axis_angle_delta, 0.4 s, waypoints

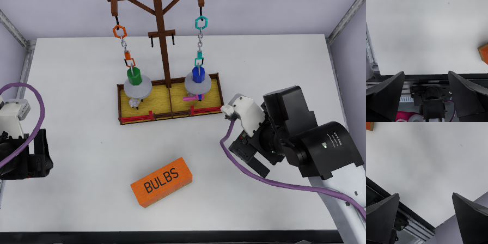R 264 -210 248, 36 23 -90, 77 -63 14, 86. L 229 326 247, 48 0 -88, 0 -100 1, 72. Camera 68 -35 899, 37 2 -93, 0 -100 -2

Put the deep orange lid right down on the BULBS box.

right position: -1.4 -7.1 0.6; rotation: 0.21 -0.05 -0.98 31.6; gripper: 8.7
left position: 0.0 0.0 0.0; rotation: -0.13 0.98 -0.17 0.1; gripper: 7.2
